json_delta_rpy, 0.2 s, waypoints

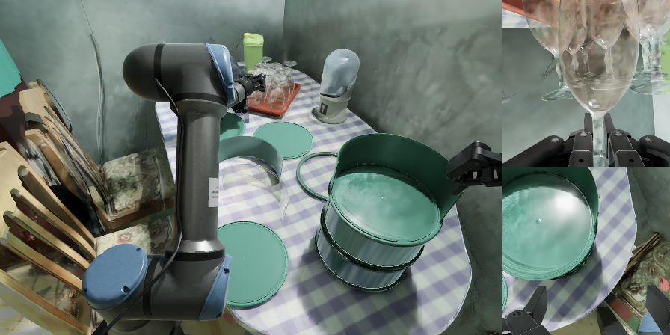R 272 -198 395, 38 0 -93, 0 -100 0, 87. L 925 445 170, 99 -16 -6, 16 98 12, 11. Camera -114 -7 703, 66 32 -68, 44 -90 0

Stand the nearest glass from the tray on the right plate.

{"right": {"position": {"x": 0.0, "y": 0.2, "z": 0.1}, "rotation": {"roll": 0.0, "pitch": 0.1, "yaw": 0.0}, "grip": 1.00}, "left": {"position": {"x": -25.0, "y": -5.8, "z": 3.3}, "rotation": {"roll": 21.5, "pitch": -2.7, "yaw": 3.0}, "grip": 0.00}}
